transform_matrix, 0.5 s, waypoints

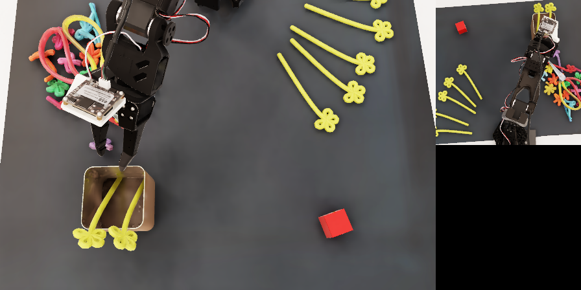R 289 -110 113, 69 -28 -66, -40 -92 -3, 24. Camera 385 14 561, -24 -1 -97, -4 100 0
matrix: 0.599 -0.400 0.694 0.289 -0.289 -0.916 -0.278 -0.110 0.747 -0.034 -0.664 0.113; gripper: 0.024

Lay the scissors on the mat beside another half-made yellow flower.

matrix: 0.422 -0.740 0.523 0.256 -0.751 -0.609 -0.256 -0.119 0.508 -0.285 -0.813 0.097; gripper: 0.025
